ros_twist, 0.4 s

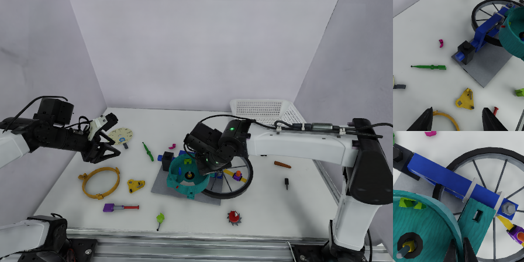R 231 -32 156, 47 14 -87, 30 -95 1, 8. L 249 281 211, 44 -60 -67, -81 -59 -1, 48. Camera -174 11 666, 75 0 -66, 2 -100 2

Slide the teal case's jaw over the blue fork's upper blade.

right_twist: {linear: {x: 0.004, y: 0.000, z: 0.000}, angular: {x: 0.00, y: 0.00, z: 0.00}}
right_gripper: {position: 0.000}
left_twist: {linear: {x: 0.000, y: 0.000, z: 0.000}, angular: {x: 0.00, y: 0.00, z: 0.00}}
left_gripper: {position: 0.048}
